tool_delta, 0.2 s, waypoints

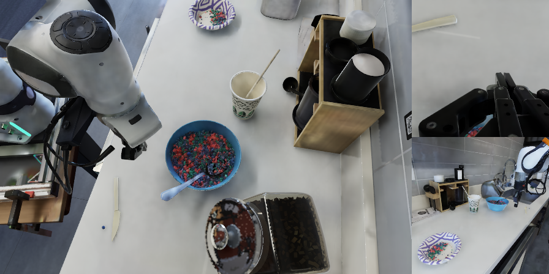R -158 582 267, 0 100 0, 8 0 100, 5. Camera 651, -1 90 45, 100 1 0

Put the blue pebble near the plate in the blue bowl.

R448499458500500503495
